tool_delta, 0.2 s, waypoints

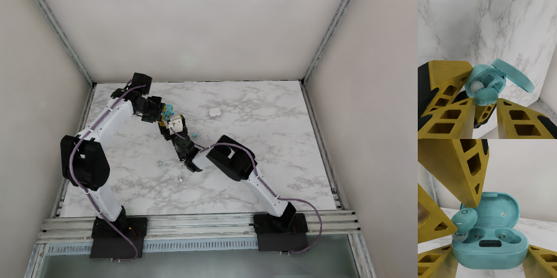R -164 822 575, -41 -7 91, 91 3 41, 58. L -181 778 563, 33 87 38, 20 -46 87, 19. Camera 938, 1 87 50, 100 -1 0

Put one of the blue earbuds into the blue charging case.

R505500500501502501459 L498500504499497497495
